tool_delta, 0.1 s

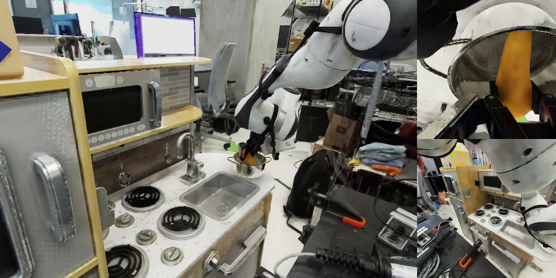R 169 429 905, -24 88 41, -86 0 -51, 34. Camera 552, 2 37 93, 100 -4 0

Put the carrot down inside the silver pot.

R493496509501496501466
